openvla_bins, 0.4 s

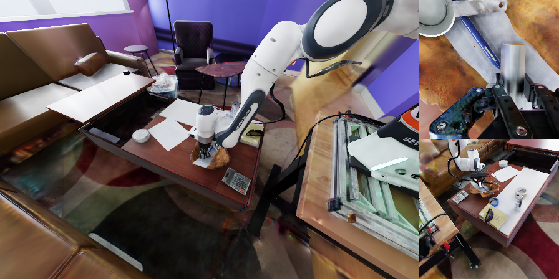R -31 100 762, -3 65 76, 34 72 -61, 30. Camera 686, 4 -65 -76

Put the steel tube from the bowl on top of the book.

128 128 128 128 128 128 0
